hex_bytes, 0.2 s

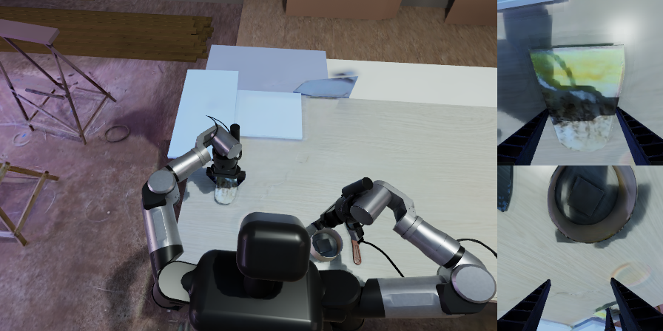R 266 960 379, -21 96 16, -76 -6 -65, 78. L -87 1059 577, -1 100 -1, 99 1 -13, 93. Camera 1140, 0 85 53, 100 -1 0

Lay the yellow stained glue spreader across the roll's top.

70981883E7AD7C26F22A87A38F670680E8035E042B
